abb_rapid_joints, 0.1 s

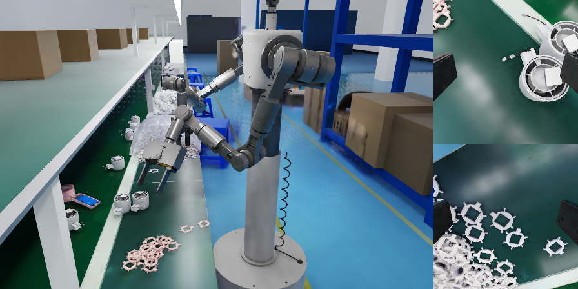R joints 148 -89 -135 -86 46 123 -96, 381 -124 101, 1 0 -100, 44 90 1, 94. L joints -101 -108 137 -94 48 112 -77, 522 281 105, 43 48 -76, 74 -67 0, 94. Torso joints 286. Base. Camera 420 1385 663, -13 -93 -34, -99 14 0
T_ROB_R: MoveAbsJ [147.8,-89.1,-135.3,-86.2,46.3,123.1,-96.0], vmax, fine, tool0;
T_ROB_R: g_MoveTo 93.9;
T_ROB_L: MoveAbsJ [-101.5,-108.1,137.0,-93.9,47.7,112.2,-77.2], vmax, fine, tool0;
T_ROB_L: g_MoveTo 93.8;
Set_torso [286.0];
Set_base [0.0,0.0,0.0];

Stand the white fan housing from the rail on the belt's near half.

Set_base [8.9,-4.4,0.0];
